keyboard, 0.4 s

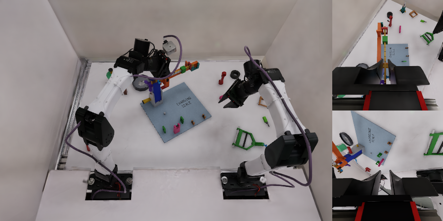R 247 731 461, -30 91 28, 70 41 -58, 26. L 1 673 593, 74 52 42, 51 -2 -86, 17. Camera 950, -1 87 50, 100 1 0

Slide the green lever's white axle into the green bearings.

R> d40 f23 s10 k3 q10 l5 x1
